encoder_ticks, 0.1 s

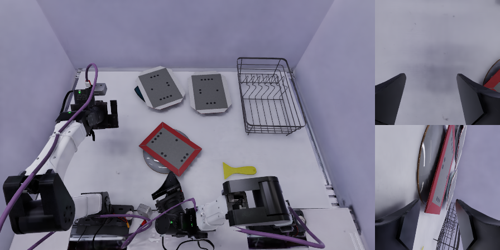R joints 96 117 47 33 63 -54, 123 76 52, 84 45 -29, 26 12 96, 50. L joints 5 72 51 -28 0 0, 318 339 132, 64 6 -77, 9 -100 0, 74. Camera -129 14 855, 52 1 -85, 3 -100 1
3135,3378,2577,2419,2763,1430,50,2103,2870,2627,1726,2047,2053,74

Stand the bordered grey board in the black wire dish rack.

3137,3406,2563,2459,2788,1425,50,2103,2870,2627,1726,2047,2053,75
